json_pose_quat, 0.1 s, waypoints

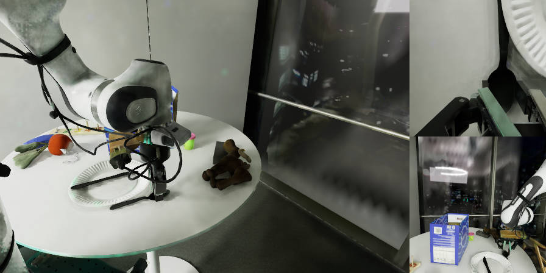R 350 -62 20, 0 0 -100, 72 70 0, 36. Camera -57 -361 435, 83 34 -44, 40 -92 4
{"arm": {"position": [0.350, -0.062, 0.020], "rotation": [0.001, -0.389, -0.921, 0.000], "gripper": 0.036}}

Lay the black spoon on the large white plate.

{"arm": {"position": [0.329, -0.079, 0.029], "rotation": [0.001, -0.389, -0.921, -0.001], "gripper": 0.000}}
